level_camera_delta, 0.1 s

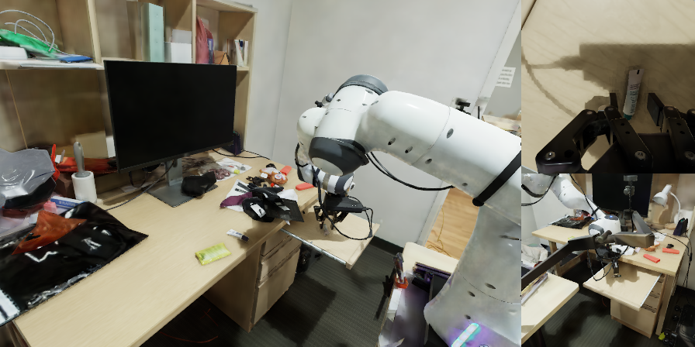R 341 641 941, 1 100 8, -100 2 -1, 40. Camera 590, 4 42 91, 99 -10 0

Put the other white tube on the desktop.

R501511508501500501499
